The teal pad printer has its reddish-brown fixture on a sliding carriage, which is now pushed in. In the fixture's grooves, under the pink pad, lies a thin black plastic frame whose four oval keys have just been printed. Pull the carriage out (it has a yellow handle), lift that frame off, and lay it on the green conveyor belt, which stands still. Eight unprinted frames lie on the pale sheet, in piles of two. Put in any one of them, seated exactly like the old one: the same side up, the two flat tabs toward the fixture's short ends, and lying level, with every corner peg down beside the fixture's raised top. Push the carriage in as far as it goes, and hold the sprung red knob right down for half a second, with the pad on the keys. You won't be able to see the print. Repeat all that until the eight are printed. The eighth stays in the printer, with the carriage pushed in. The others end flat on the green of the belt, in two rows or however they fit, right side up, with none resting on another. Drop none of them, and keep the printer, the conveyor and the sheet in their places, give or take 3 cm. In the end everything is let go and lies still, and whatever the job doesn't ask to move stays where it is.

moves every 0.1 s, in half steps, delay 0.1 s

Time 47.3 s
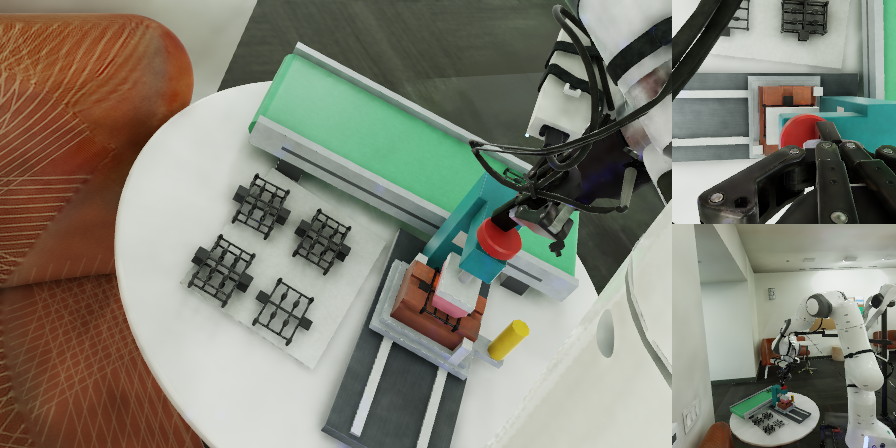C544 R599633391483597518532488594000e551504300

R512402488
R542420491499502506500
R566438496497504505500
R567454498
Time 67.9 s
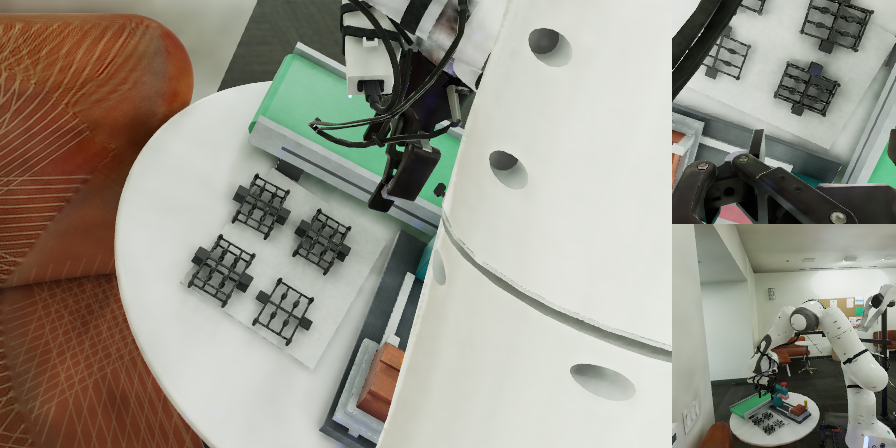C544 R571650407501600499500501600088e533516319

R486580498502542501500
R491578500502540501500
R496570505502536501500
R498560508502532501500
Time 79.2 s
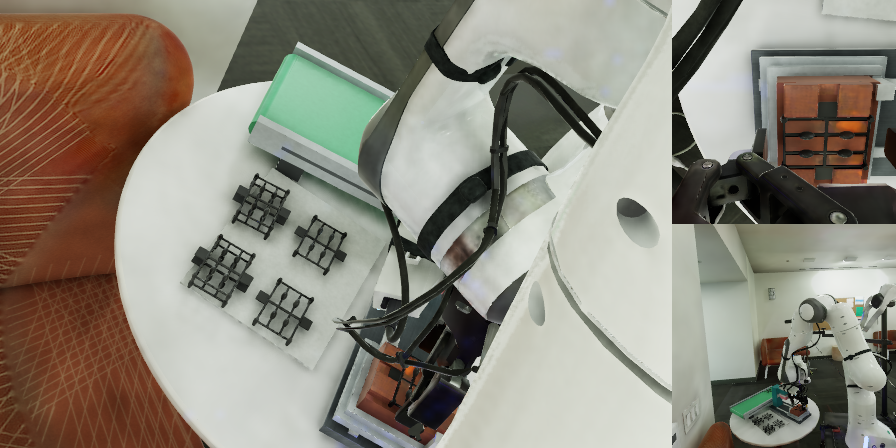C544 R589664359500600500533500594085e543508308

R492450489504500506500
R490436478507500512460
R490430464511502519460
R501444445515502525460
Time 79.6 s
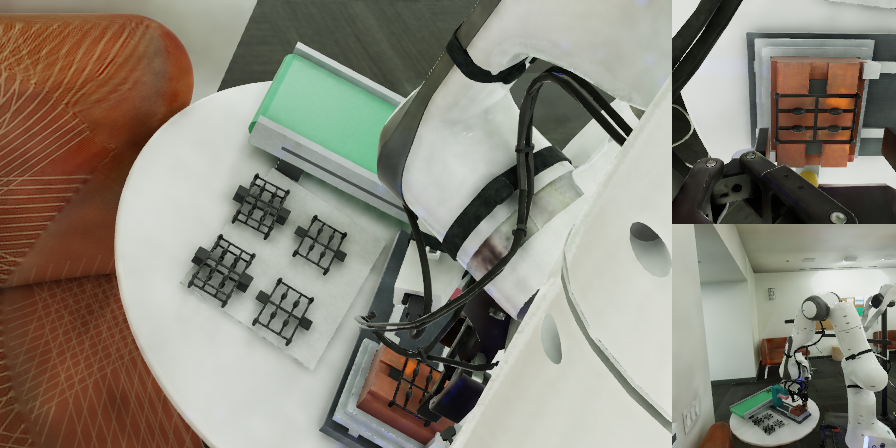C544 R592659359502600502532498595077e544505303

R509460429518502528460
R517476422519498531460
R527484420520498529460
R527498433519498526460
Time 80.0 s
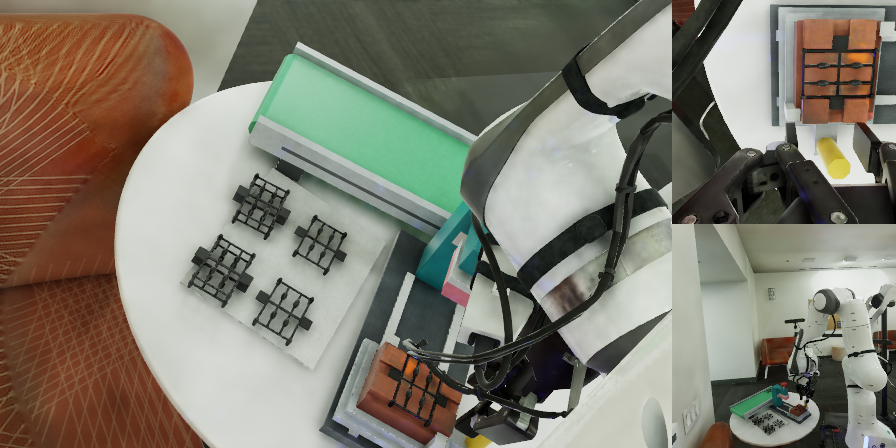C544 R598654349494599509533494594041e553501292

R524512443518498524464
R513534468511496519473
R510552487504496511482
R510564507497496505491
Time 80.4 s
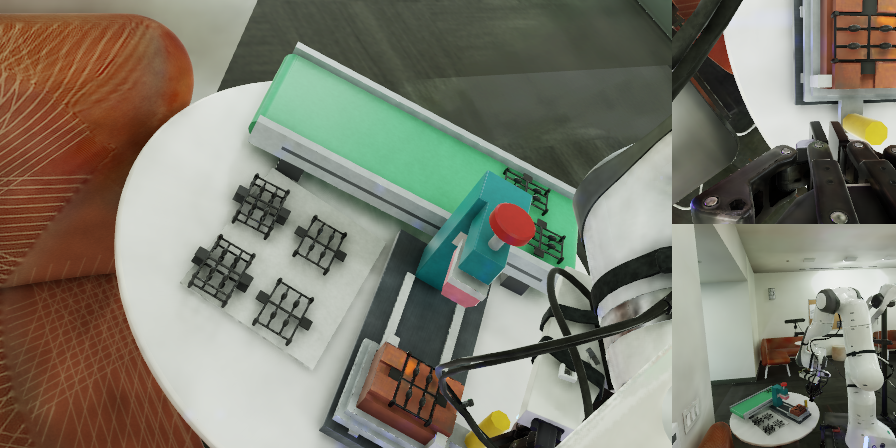C544 R603655341484597519535487593005e556501290

R510570516493496501500
R510558525493496501500
R514542531495496502500
R516522536
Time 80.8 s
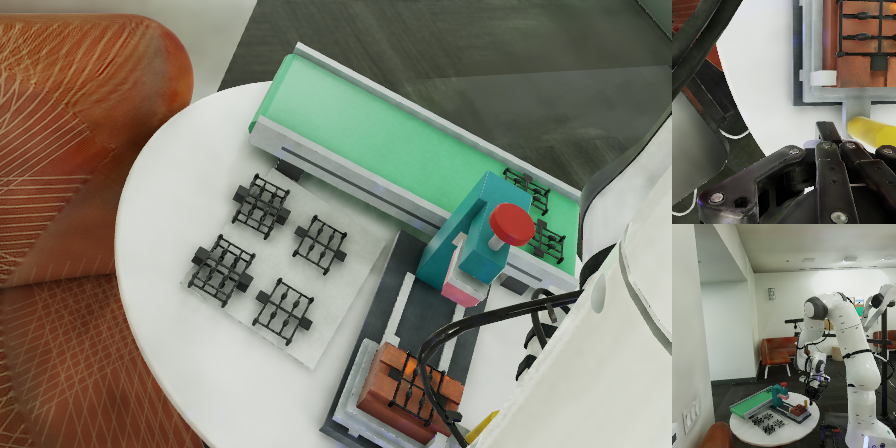C544 R604663343484597518533488594000e554506304

R516510541
R521504554
R521502567
R527504583498504504500
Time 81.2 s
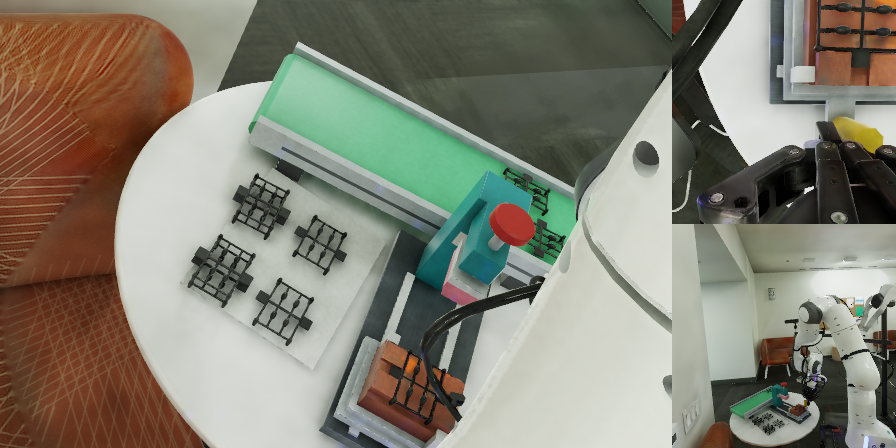C544 R607665349484597518531488594000e553509310

R532504597498504504500
R528504586496504503500
R525504578496502505500
R523504568494502504500
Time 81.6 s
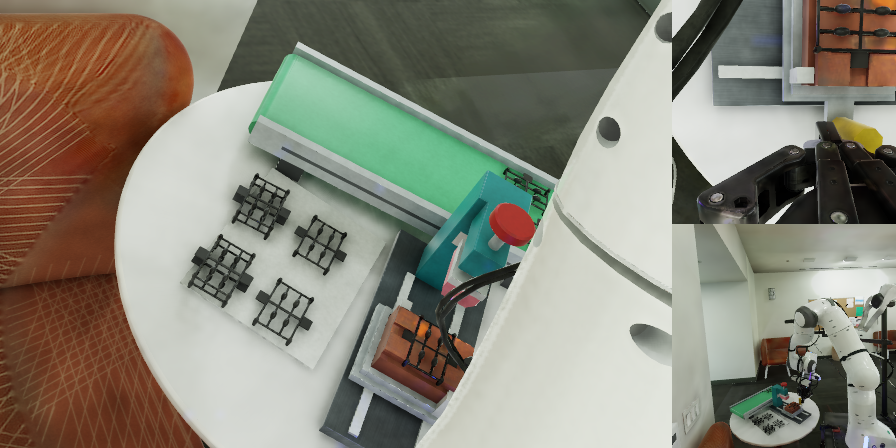C544 R611665360484597519532487594000e553513316

R519504562496502505500
R517504554496502505500
R511504538496502505500
R510504531494502504500
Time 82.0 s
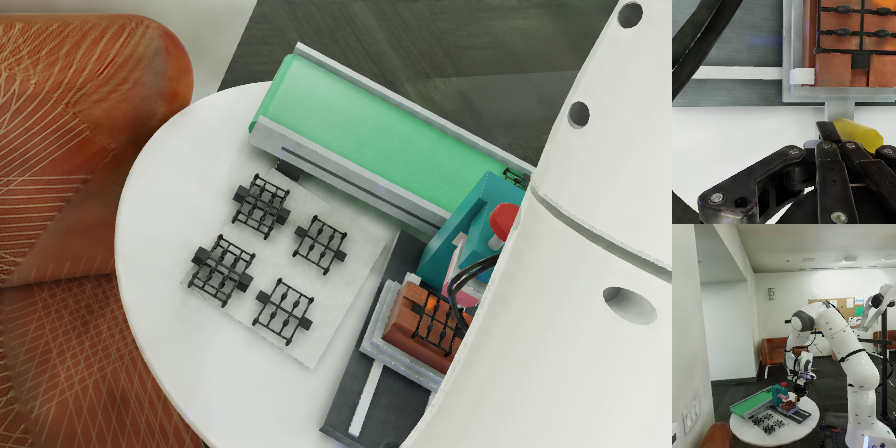C544 R614665369484597519532487594000e553517320

R509502528494502504500
R507500528494502504500
R507500528496502505500
R505500522496502505500
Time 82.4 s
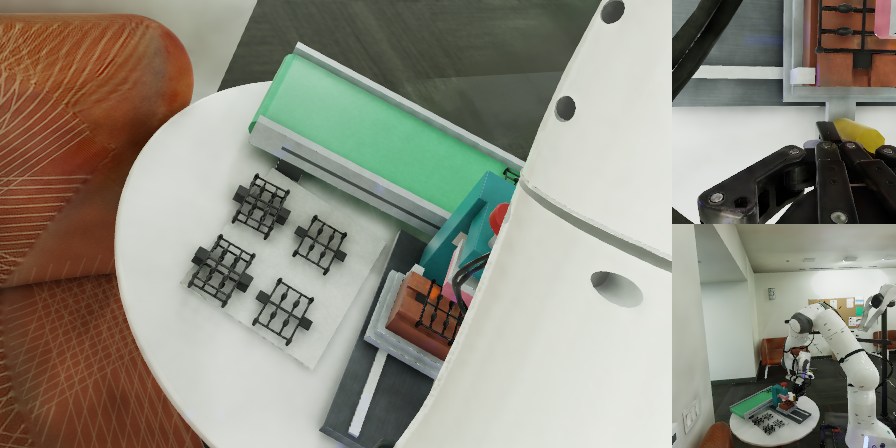C544 R615665372483597518532488594000e553518322

R505496522496502505500
R504492524496502503500
R501492521
R501492516
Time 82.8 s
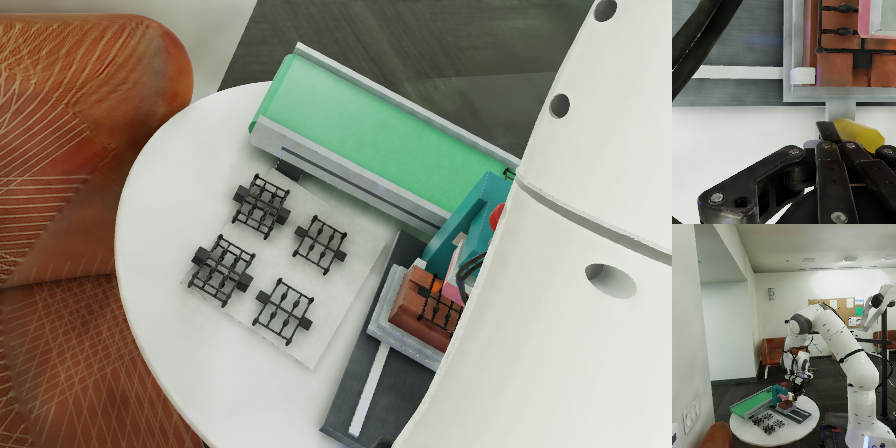C544 R616665374483597518532488594000e553519323

R500494513496502505500
R499494511496502505500
R500494509496502505500
R498496508
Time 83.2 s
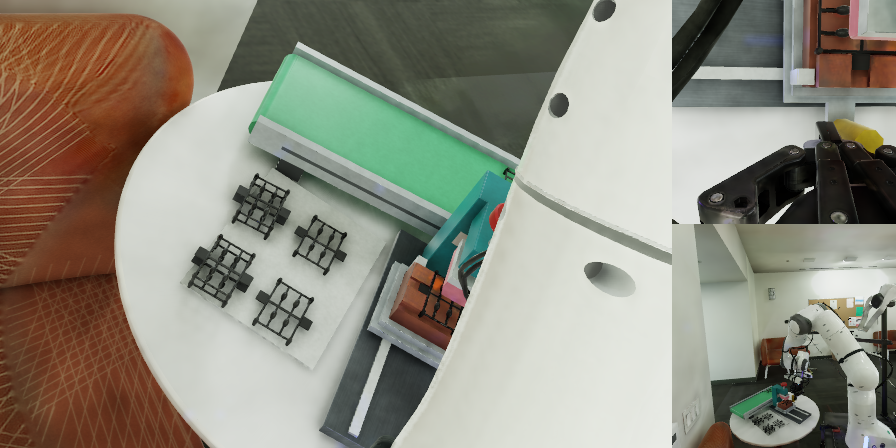C544 R616665375483597518532488594000e553520323

R500498504
hold
hold
hold
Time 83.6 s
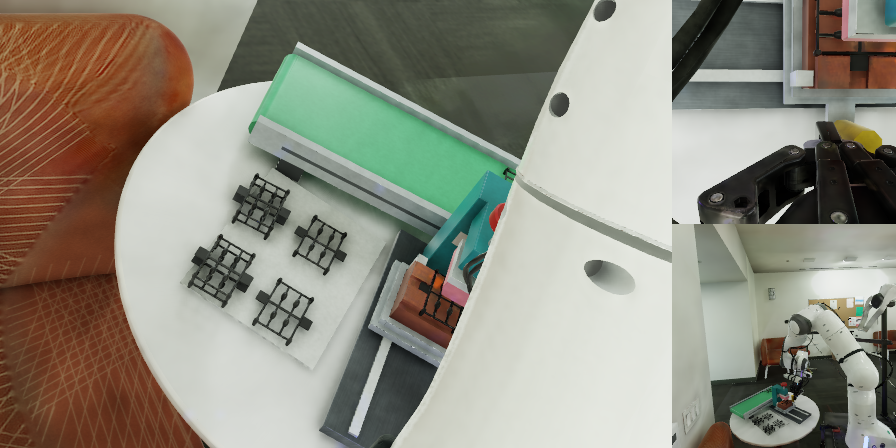C544 R616664375481597517533490594000e553520323

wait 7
R497496492
R493494481
R488484468
R484474453
R484442455
R480412458
R476376467
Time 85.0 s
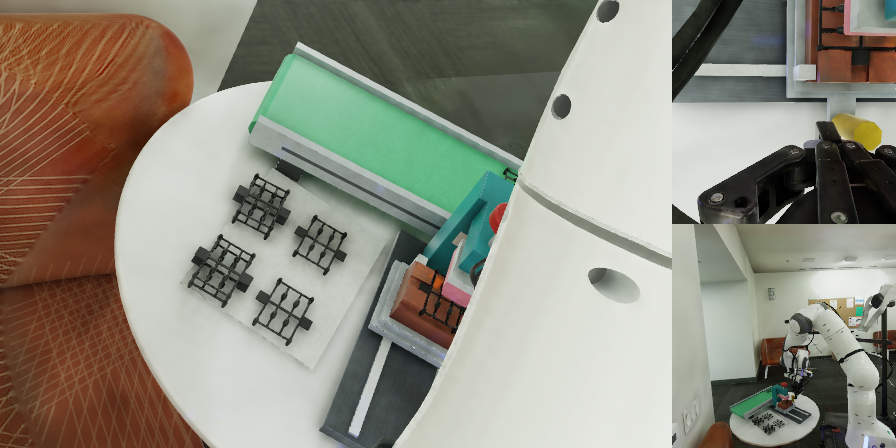C544 R617661374483597516532490594000e553517320

R466354473
R459346474504502506500
R453346473505502509500
R444364478506502511500
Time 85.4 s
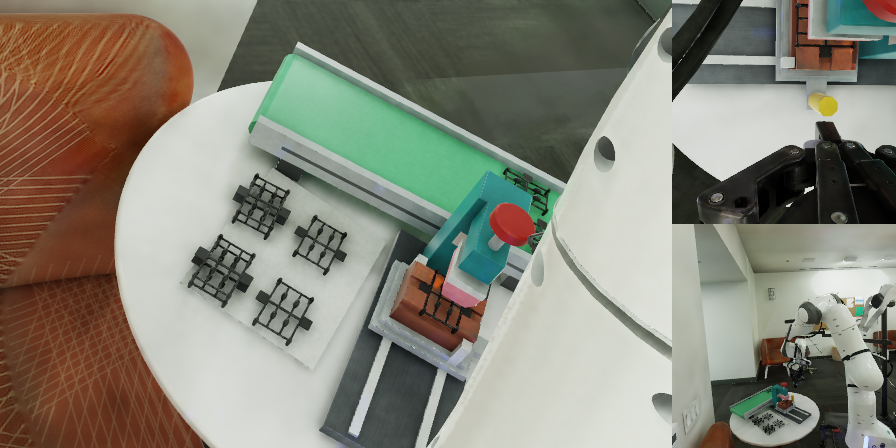C544 R620640375487598514532490594000e552507306

R434382485507502514500
R418418506506500516500
R403448523504500515500
R414478519503498512500
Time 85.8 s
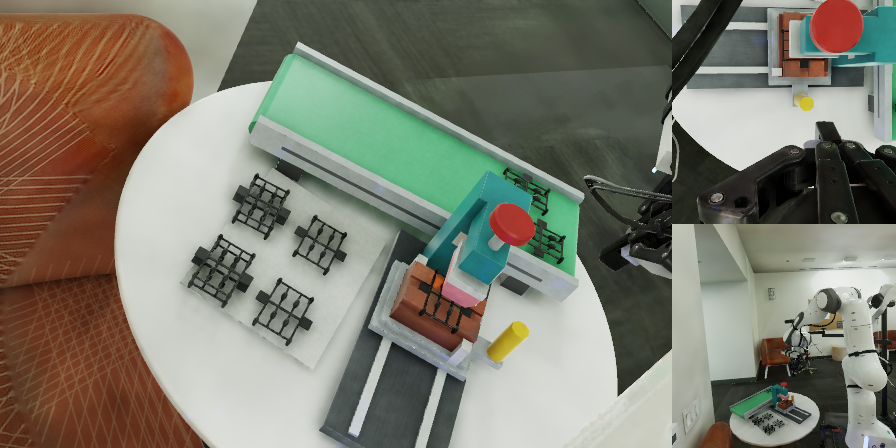C544 R616620377487598517533489594000e556500287

R414500528500498509500
R412512536498496508500
R423514532497496505500
R431524534
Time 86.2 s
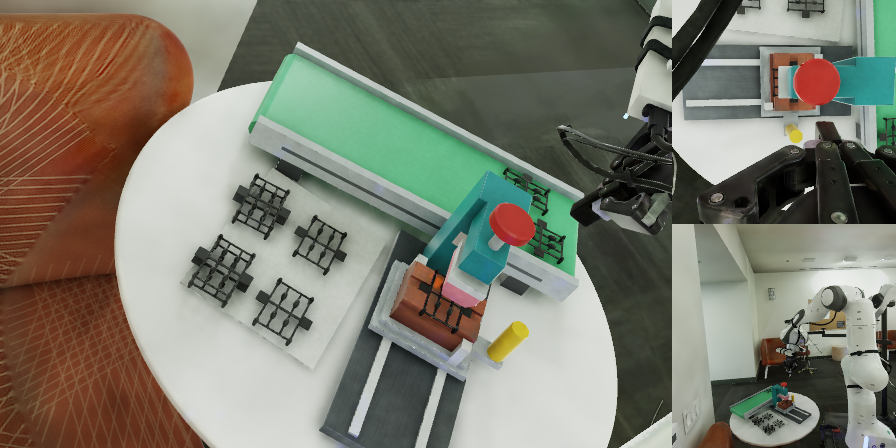C544 R606617383484597518533488594000e556499284

R441536532
R457552522
R471562511
R485566499
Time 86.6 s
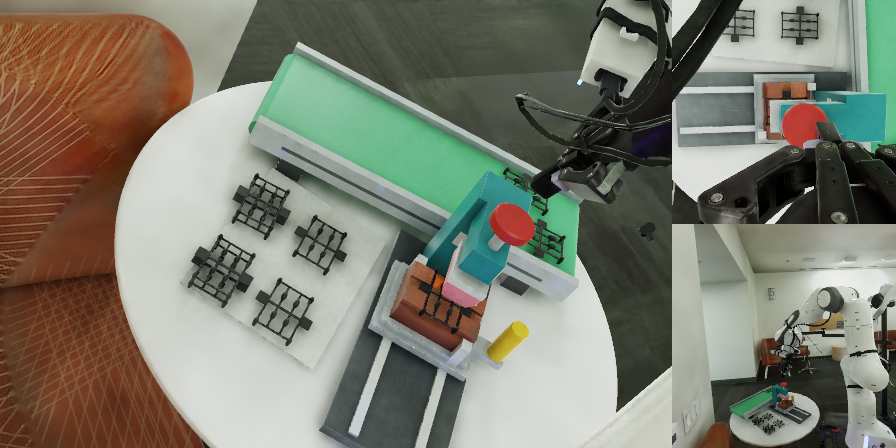C544 R599619389482597518534489593000e553500289

R492564494
R497562492
R498558490
R499546488
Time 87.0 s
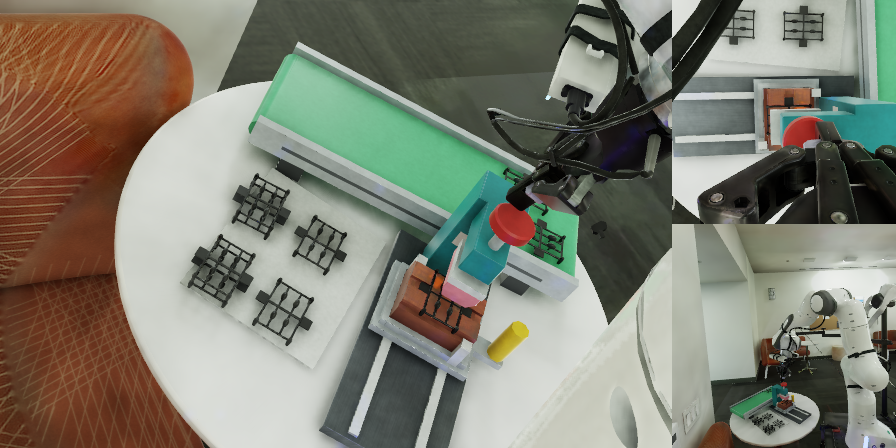C544 R597626390482597516534490594000e549502296

R499542488
R499540488
R499540488
R497538488
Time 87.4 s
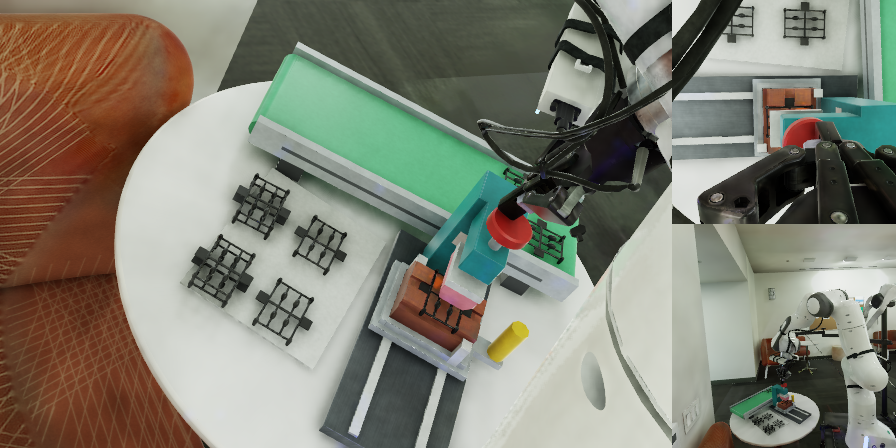C544 R598629390482597516534490594000e548503299

R498540486
R498542486
R498538486
R497538483
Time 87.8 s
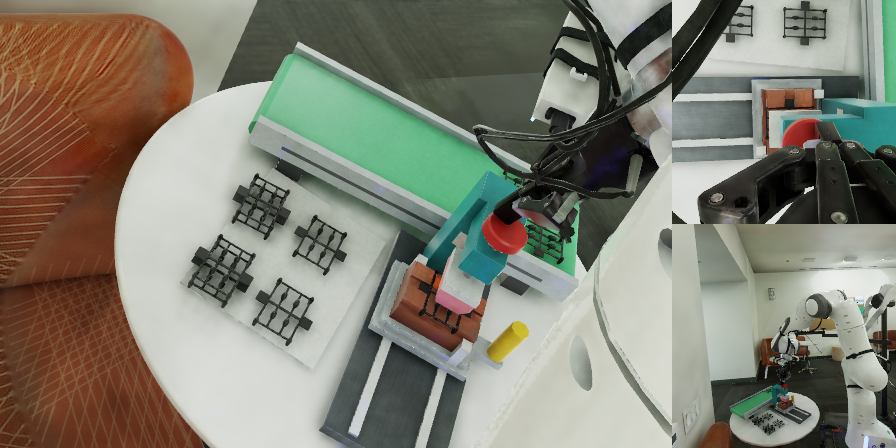C544 R598631390482597517534490594000e548504301

R497540483
R497536483
R497534483
R497532483
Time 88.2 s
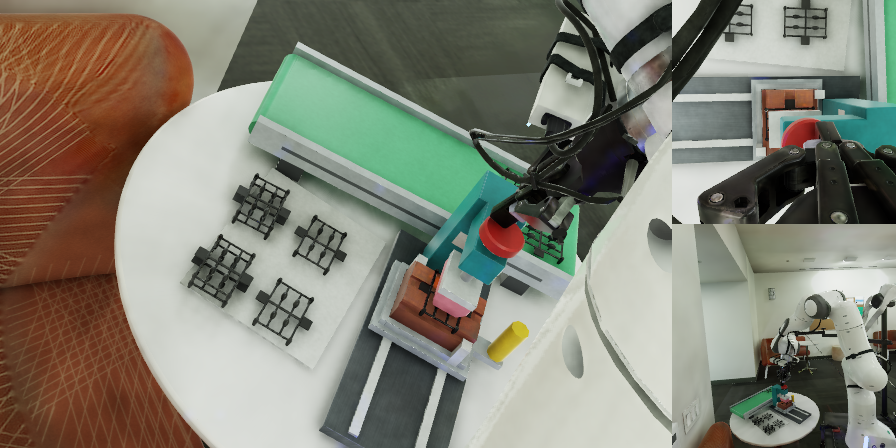C544 R598632390482597517534490594000e547504302

R497530483
R497530483
R498528481
R498522481
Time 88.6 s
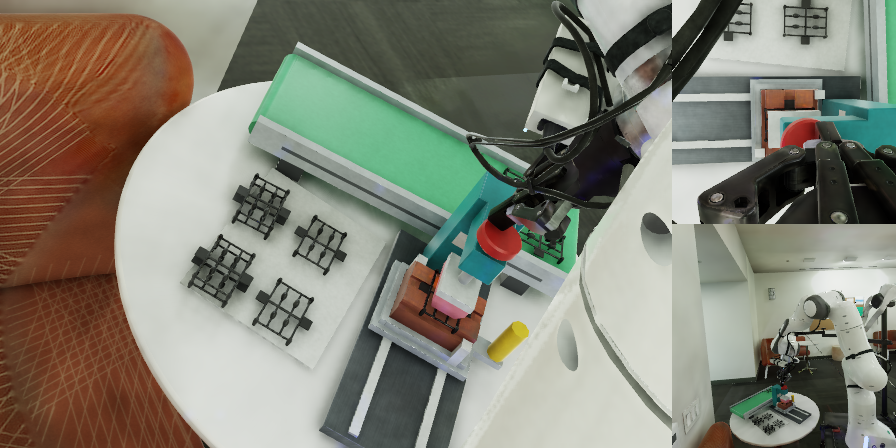C544 R598634391482597518533489594000e547504302

R498520481
R498520481
R498520481
R498520481
R498520481
R498520481
R498520481
R498520481
R498520481
R498520481
R498520481
R498520481
R498520481
R498520481
R498520481
R498520481
R498520481
R498520481
R498520481
R498520481
R498520481
R498508481
R498494481
R498462481
R498428481
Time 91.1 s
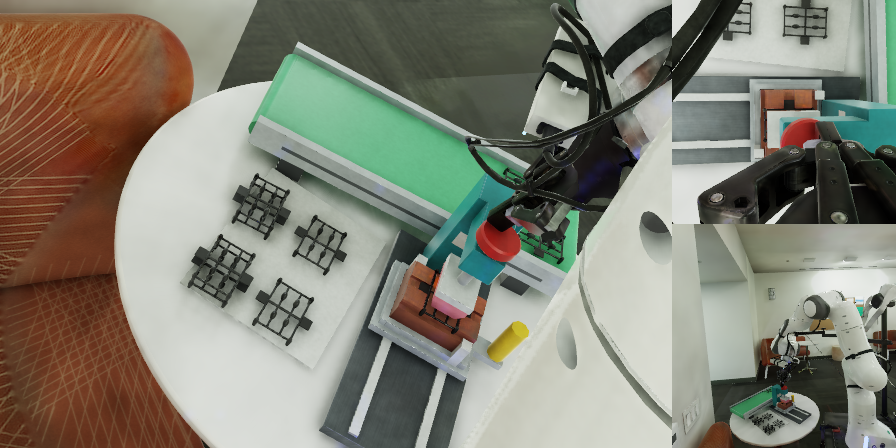C544 R598633390482597518532489594000e547504302

R506412483
R511408485
R535428487500504509500
R555448491500504509500
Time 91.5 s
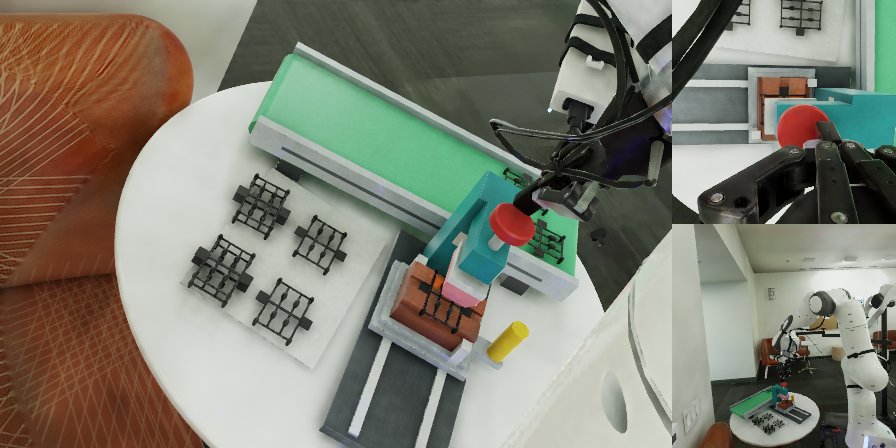C544 R601625390485597517531488594000e550502296

R554464492498502508500
R565480497497500505500
R576492503
R574498506
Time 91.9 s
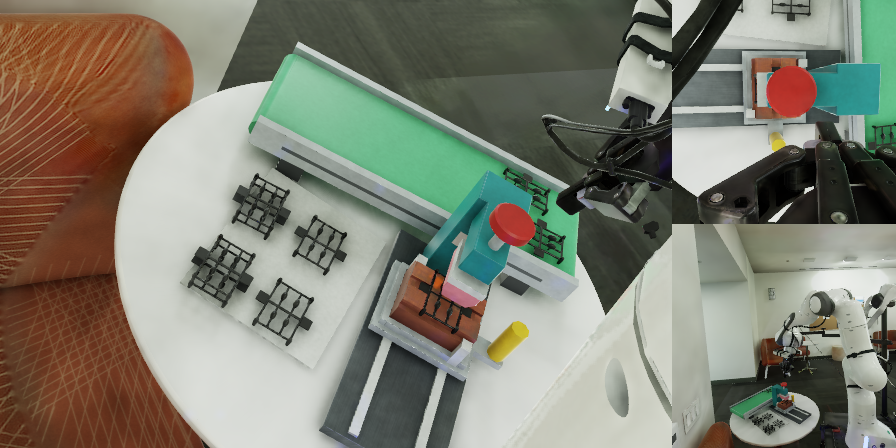C544 R610621389484597519533488593000e551502297

R566522509
R557544511
R535568510
R518580508
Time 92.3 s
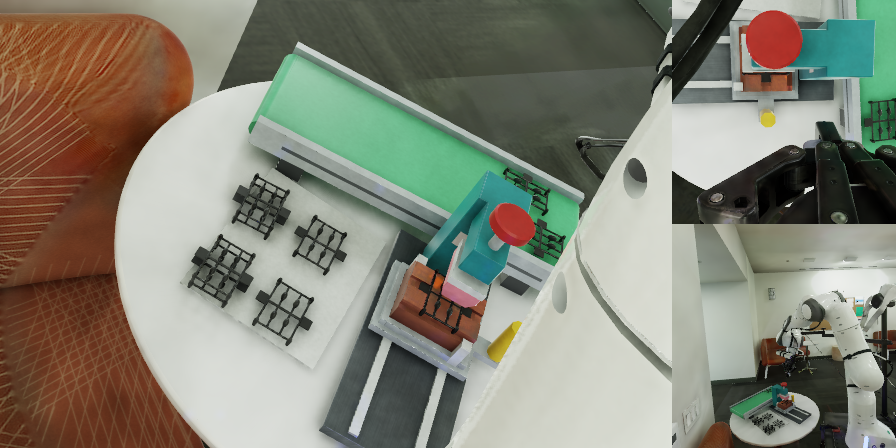C544 R620626389484597518534488593000e552507306

R507584510
R506554511
R507552514
R508552517
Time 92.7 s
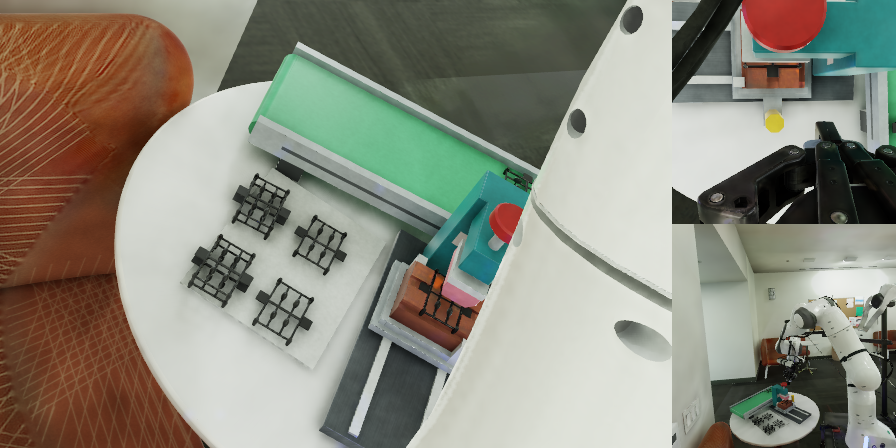C544 R620641389482597515533491594000e552514316

R506562516
R509546513
R509552513
R508556517
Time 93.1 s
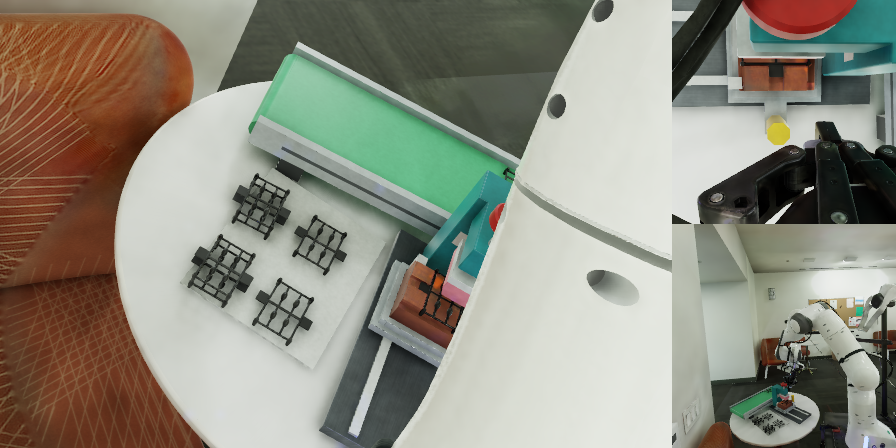C544 R620652388482597515533492594000e553519322

R507548519
R507540514
R506532511
R503512504
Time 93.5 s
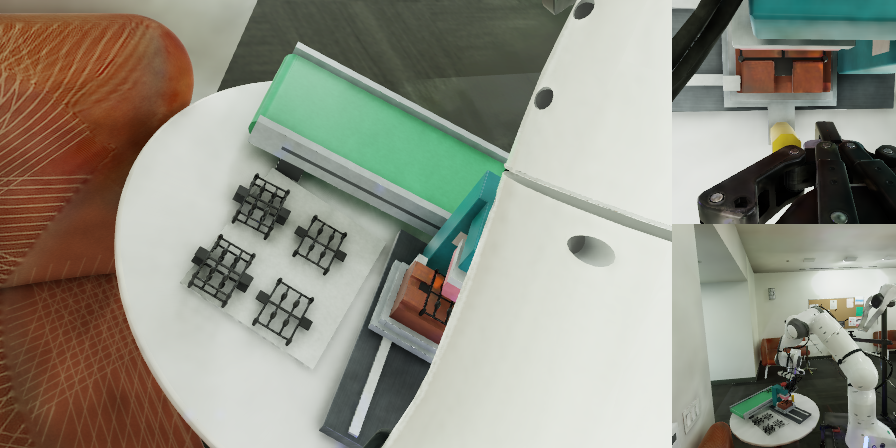C544 R619663388482597515533492594000e555524327

R499494497
R494482484
R488476470
R475474444
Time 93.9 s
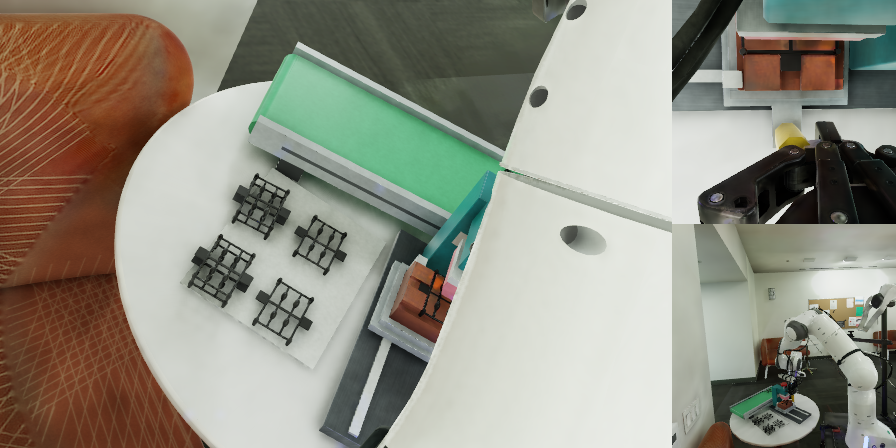C544 R620666386483597515533491594000e555526328

R464474421
R461474422
R454474414
R451474411
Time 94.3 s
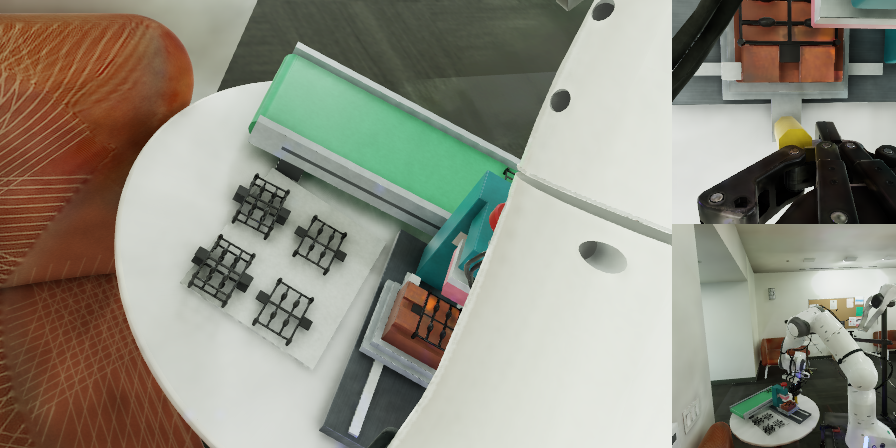C544 R618667378483597515533491594000e555522325

R455474417
R452474414
R450474408
R455474422
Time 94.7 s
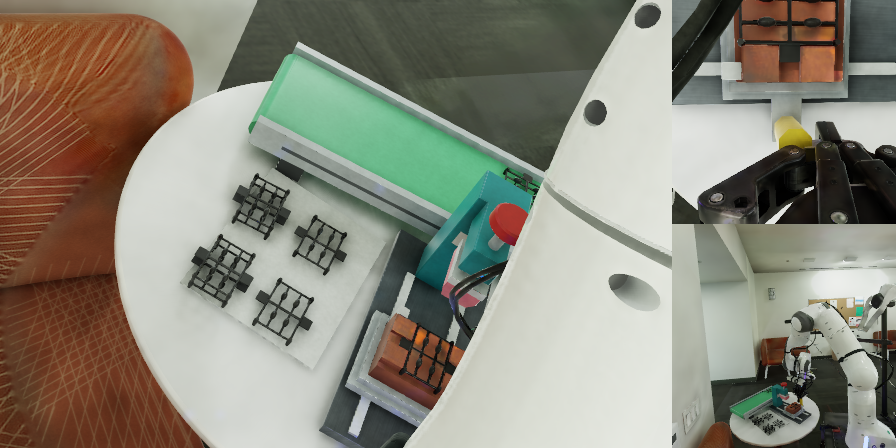C544 R614667366483597515533491594000e555517320

R459474437
R469474461
R475474482
R480474491
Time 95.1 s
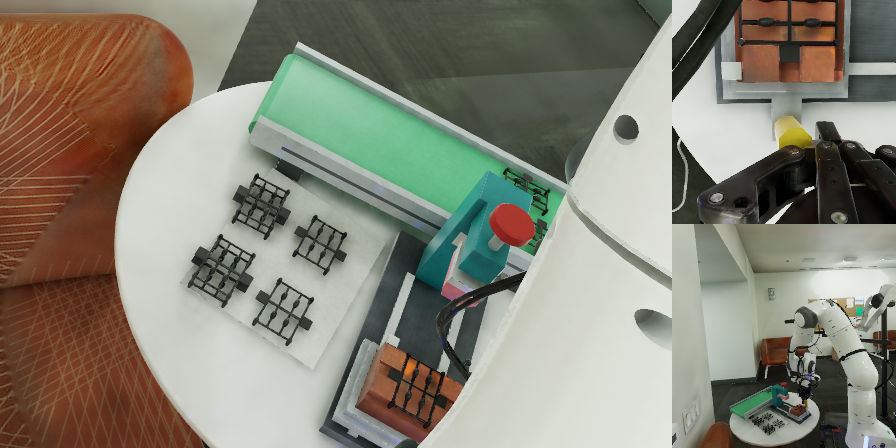C544 R611667358483597515533491594000e555513316

R480476491
R478464494502500501500
R476456500
R473436510495500496500
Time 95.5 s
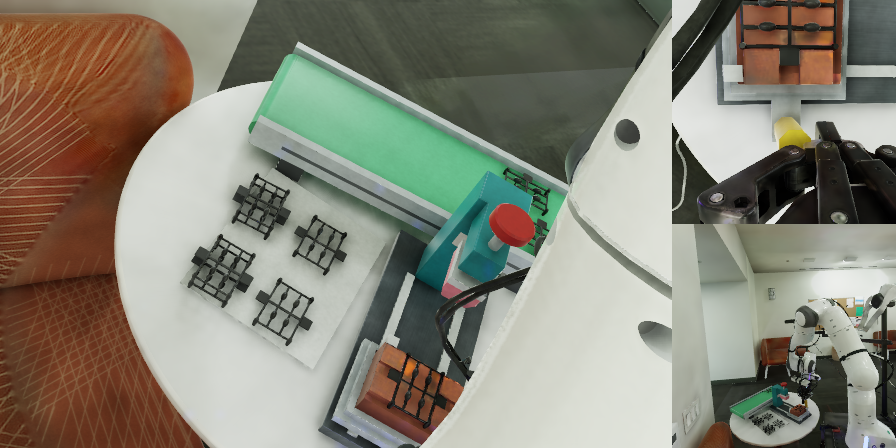C544 R610665358484597516533490594000e554512314

R471420520491502491500
R457428522489502490540
R441440521492504489540
R436462514493504490540
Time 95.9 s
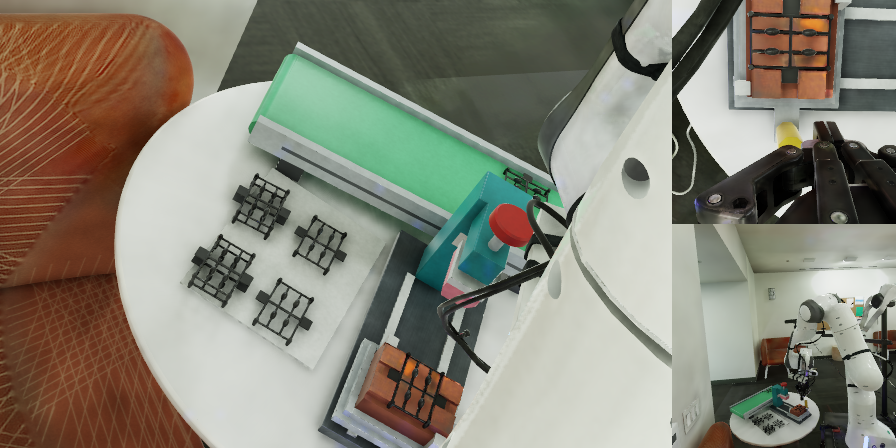C544 R606657359488599510531495595008e550507307

R435478507493506490540
R437488502493506490540
R439494502494506489540
R451504506494504489540
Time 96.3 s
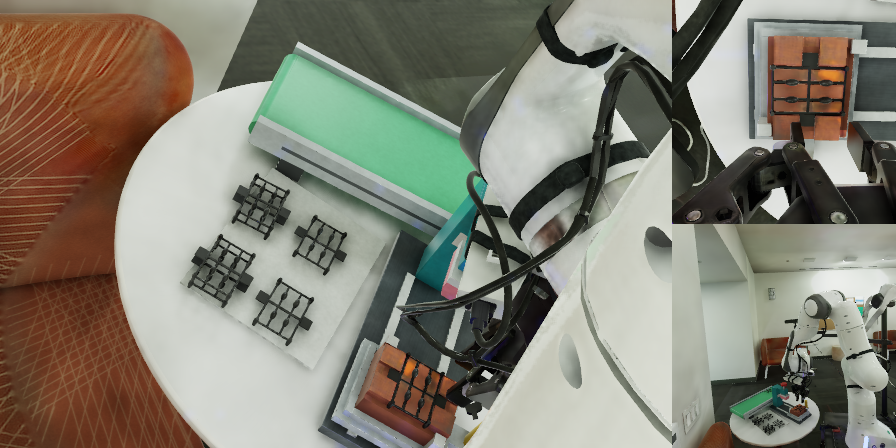C544 R595656358493600504531498595042e546504301

R463512509496504489540
R483506512499504493531
R499512515497504492523
R509516519497506492514
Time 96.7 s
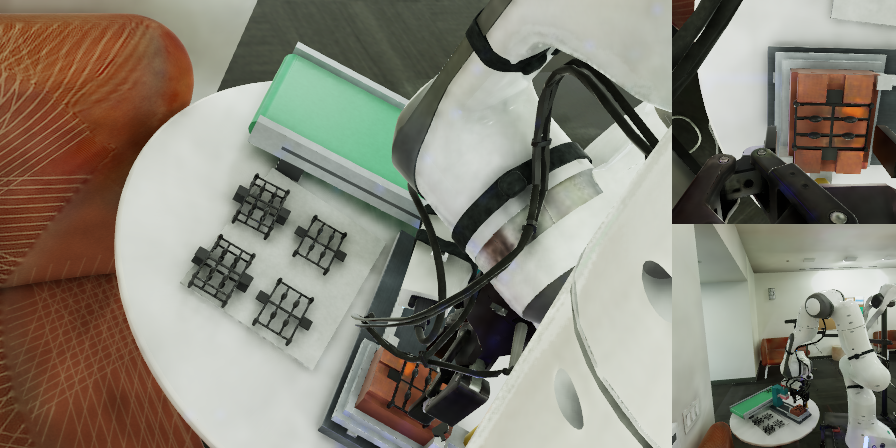C544 R588658356496600501531500595076e543504301

R510520522497506492506
R511522523499506493500
R515522525499504493500
R518518528500504496500
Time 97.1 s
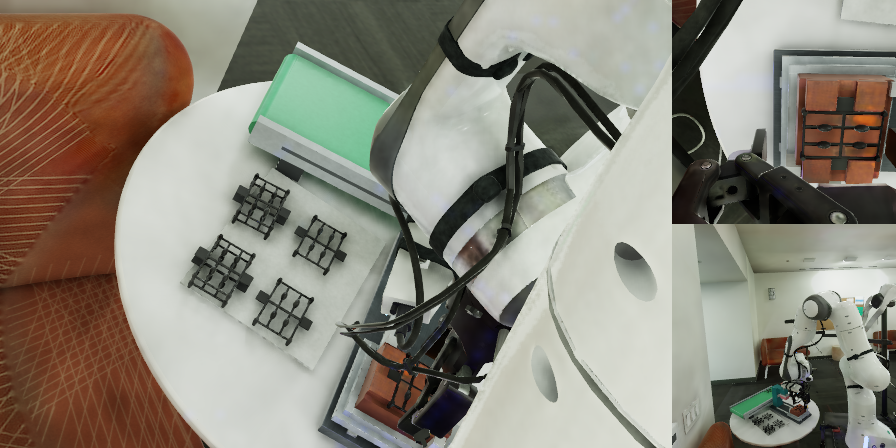C544 R587661355498600499532501595086e541505304

R519516531
R519516531
R519512531
R517508530
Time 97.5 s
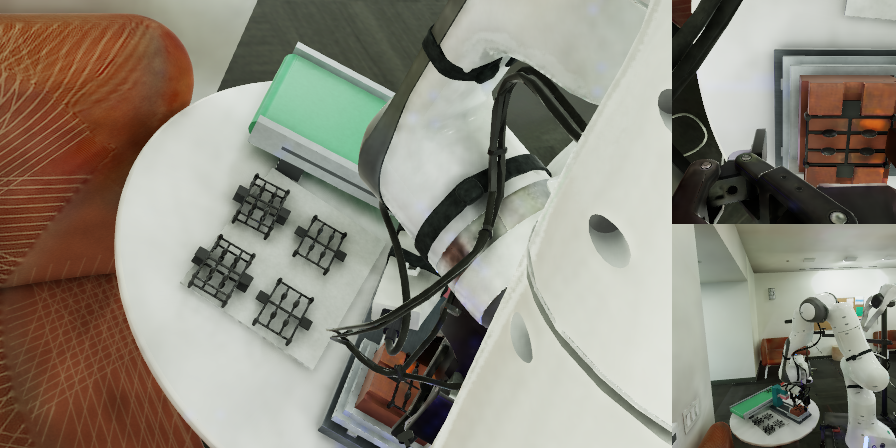C544 R587664355499600499533502594086e540507307

R514502531
R513502528
R513500528
R513500528
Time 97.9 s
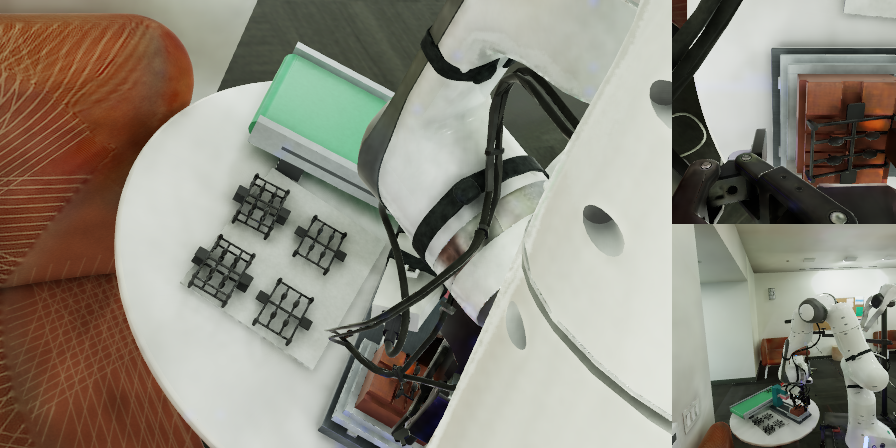C544 R587664355499600499533502594086e540508308

R512500526
R508500517
R503502508
hold
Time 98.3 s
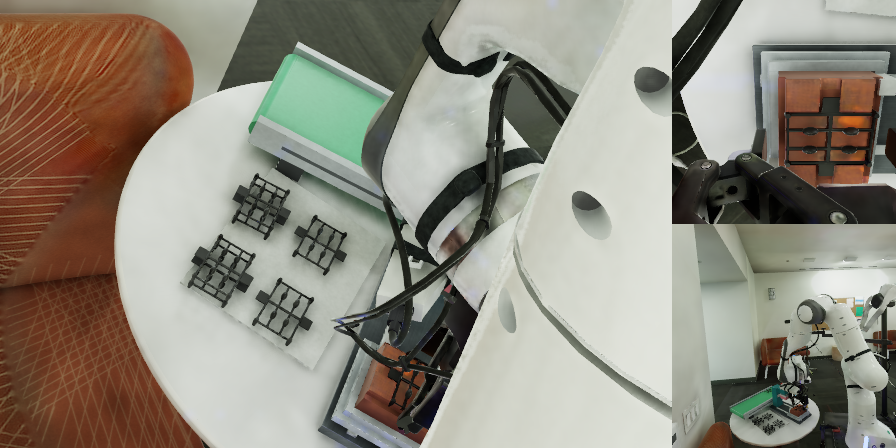C544 R589665358500600500533500594086e540509310

hold
hold
R496498498
R496498498
R496498498
R496498498
R496498498
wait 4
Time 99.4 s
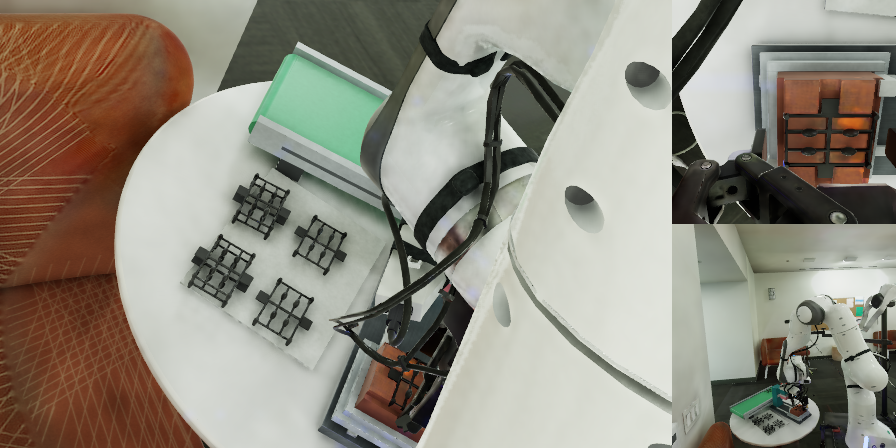C544 R589665359500600499533501594086e540509310

R499496502502500501460
R499496502502500501460
R499496502502500501460
R499496502500500500460
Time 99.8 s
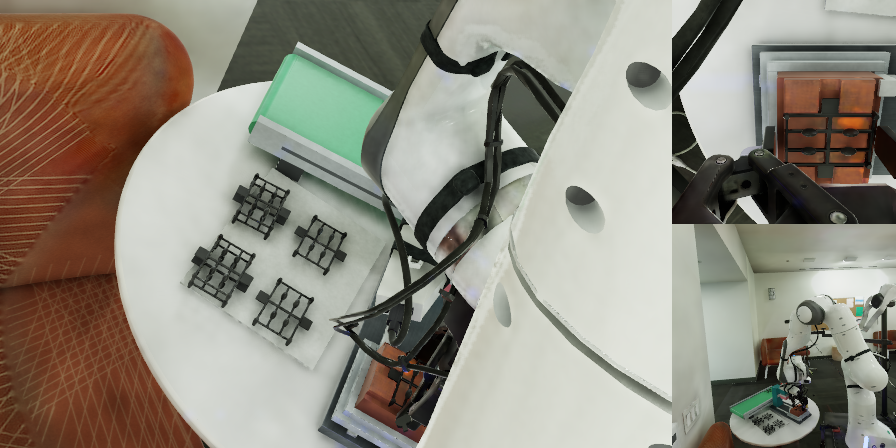C544 R589665359500600499533501594069e540509310

R498498499500500500460
R498500499500500500460
R499500497500500500460
R499500497500500500460
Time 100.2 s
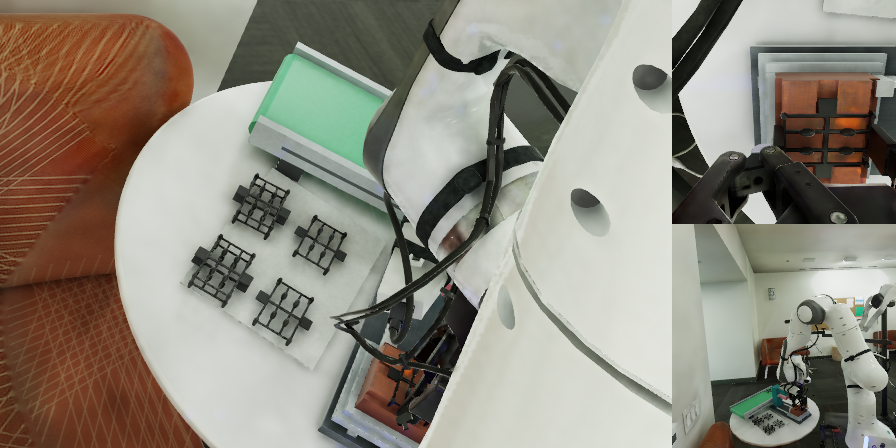C544 R589665359500600500533500594062e540509310

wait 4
R499490497
R499480497
R498466499501496498490
R493454501498492499490
R467440522500480500490
